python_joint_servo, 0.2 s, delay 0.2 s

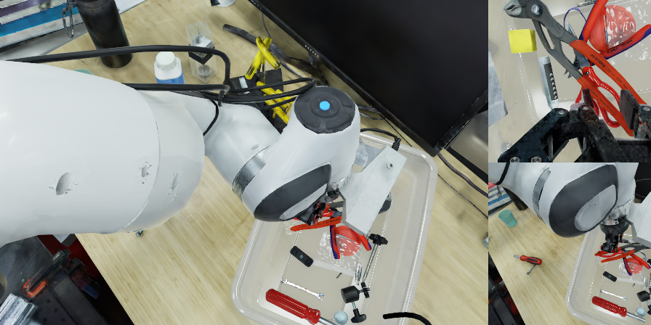R joints -22 26 5 -117 -8 152 -112, 613 -193 93, 16 -9 -98, -97 -17 -14, 34. Camera 309 -282 813, 33 32 -89, 69 -72 0
arm.servo_j([-0.381, 0.454, 0.086, -2.034, -0.137, 2.661, -1.960])
arm.gripper.move(0.034)

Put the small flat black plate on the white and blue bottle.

arm.servo_j([-0.457, 0.410, 0.110, -2.087, -0.072, 2.562, -2.022])
